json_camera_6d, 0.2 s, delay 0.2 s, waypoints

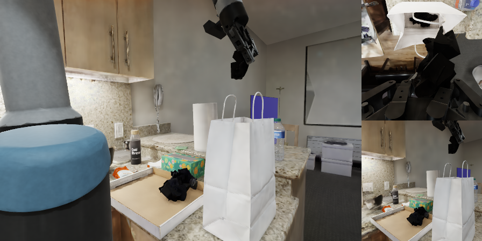R 196 -180 502, 28 94 -18, 70 -7 71, 0. Camera 386, -2 -100 -8
{"arm": {"position": [0.196, -0.180, 0.502], "rotation": [-0.659, 0.323, 0.679, 0.698, -0.073, 0.712], "gripper": 0.000}}

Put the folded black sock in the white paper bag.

{"arm": {"position": [0.207, -0.131, 0.506], "rotation": [-0.664, 0.334, 0.669, 0.691, -0.067, 0.720], "gripper": 0.000}}
